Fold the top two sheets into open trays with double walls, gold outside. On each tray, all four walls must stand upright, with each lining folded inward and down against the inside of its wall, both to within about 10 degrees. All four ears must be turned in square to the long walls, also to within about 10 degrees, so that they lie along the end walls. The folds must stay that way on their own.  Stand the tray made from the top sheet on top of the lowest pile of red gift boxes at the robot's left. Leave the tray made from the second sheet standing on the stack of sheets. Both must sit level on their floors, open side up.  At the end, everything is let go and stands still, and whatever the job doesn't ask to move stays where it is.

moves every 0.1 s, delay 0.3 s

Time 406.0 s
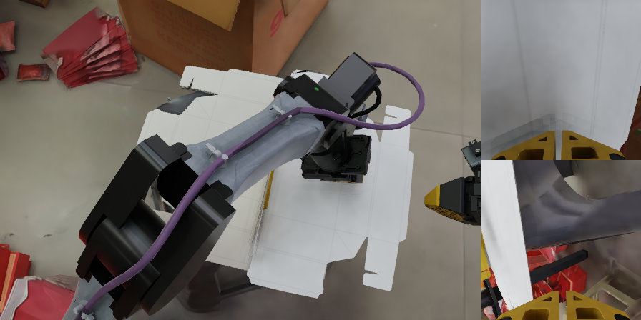C570 R577680296419556515555582485000 L545673304547587486585451480000

R492506507504501503500 L500519499
R490504505502502504500 L499519499499497501500
R486503503501501505500 L499518499499497501500
R484502502500501505500 L499518499499497502500
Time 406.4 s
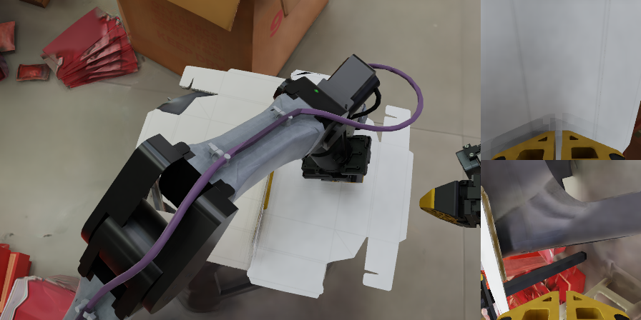C570 R577684297419557517555582487000 L546674305547587487585451480000

R484500503500502505500 L500513500
R484499503500502505500 L500511500
R486497504500502504500 L499510500
R489496505501502504500 L498510499
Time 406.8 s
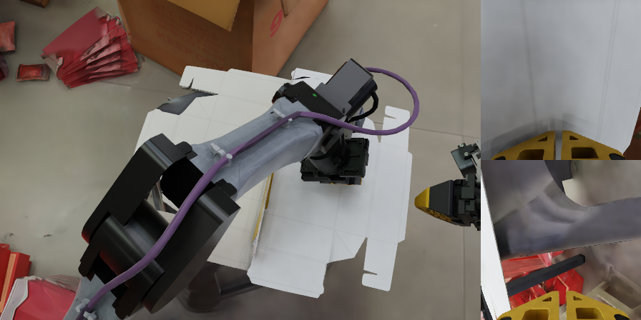C570 R574685298419556516555583488000 L546676305548587487585451481000

R492494505501502503500 L497510499
R495493505501502503500 L497510498
R495493504501502503500 L497509498
R495493504502502503500 L497509498
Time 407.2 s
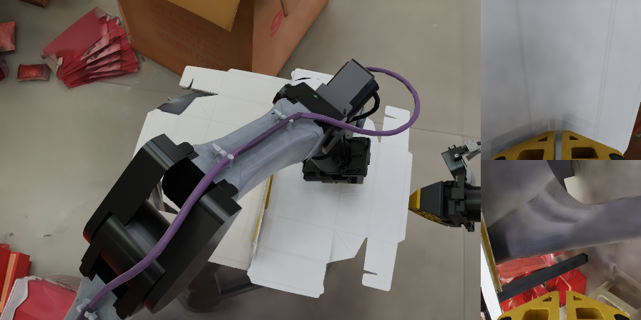C570 R572686298418556516554583487000 L547676305549587488585450482000

R495493504502502503500 L497509498
R496493503502501503500 L497509498
R498493503 L497509498
R500494503 L497509498
